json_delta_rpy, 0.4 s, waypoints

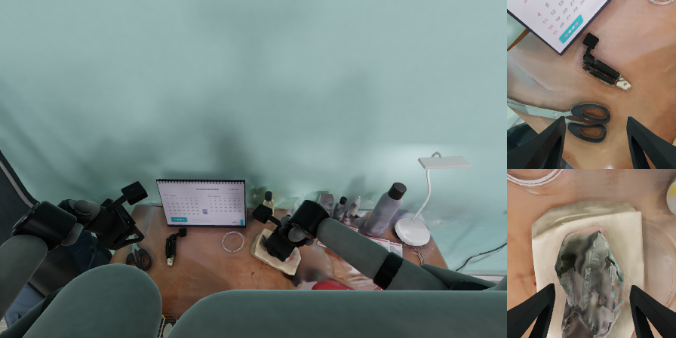R 413 -6 34, 18 25 -95, 81 -59 0, 61. L 388 361 152, 28 -32 -91, -74 -67 0, 51. Base. Camera 63 61 714, 69 0 -72, 0 -100 0

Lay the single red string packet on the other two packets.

{"right": {"position": {"x": -2.0, "y": 2.0, "z": 1.7}, "grip": 0.69}, "left": {"position": {"x": -0.3, "y": 0.3, "z": -0.4}, "rotation": {"roll": 0.5, "pitch": -0.3, "yaw": 0.1}, "grip": 0.58}}
